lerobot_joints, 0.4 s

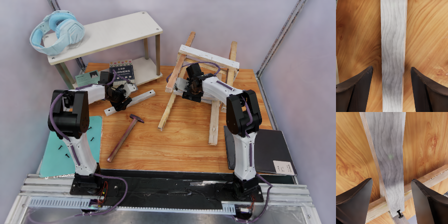R joints 24 124 98 -34 9 -57, 495 -150 67, 51 5 -86, 85 -20 49, 60. L joints -1 108 68 -20 22 54, 429 261 31, 45 -38 -81, -82 -53 -20, 51. Camera -173 15 846, 57 -1 -82, 3 -100 3
{"right_j1.pos": 23.8, "right_j2.pos": 124.0, "right_j3.pos": 97.8, "right_j4.pos": -34.3, "right_j5.pos": 9.1, "right_j6.pos": -57.4, "right_grip.pos": 67, "left_j1.pos": -0.8, "left_j2.pos": 108.3, "left_j3.pos": 67.6, "left_j4.pos": -19.7, "left_j5.pos": 21.8, "left_j6.pos": 54.1, "left_grip.pos": 57}

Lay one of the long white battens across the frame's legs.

{"right_j1.pos": 24.9, "right_j2.pos": 119.3, "right_j3.pos": 97.9, "right_j4.pos": -38.2, "right_j5.pos": 8.3, "right_j6.pos": -57.0, "right_grip.pos": 67, "left_j1.pos": -1.2, "left_j2.pos": 108.9, "left_j3.pos": 67.8, "left_j4.pos": -19.5, "left_j5.pos": 21.7, "left_j6.pos": 53.9, "left_grip.pos": 57}
